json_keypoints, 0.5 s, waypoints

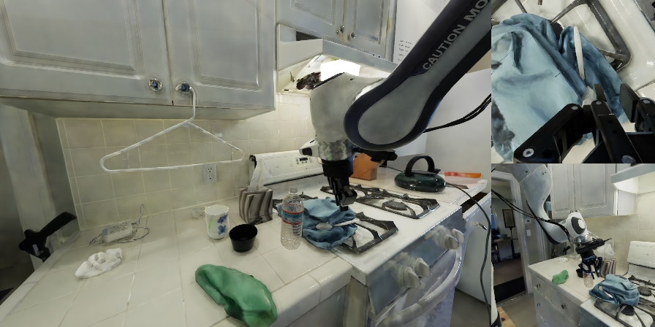R 478 -128 143, 4 -36 -93, -77 59 -26, 23. Camera 253 339 350, 84 -52 -16, -53 -85 -4
{"arm": {"points": [473.0, -85.5, 255.3, 494.5, -141.0, 148.9, 461.5, -115.9, 137.8]}}

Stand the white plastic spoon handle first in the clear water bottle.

{"arm": {"points": [483.5, -130.7, 161.3, 513.8, -195.8, 62.7, 478.2, -176.0, 48.2]}}
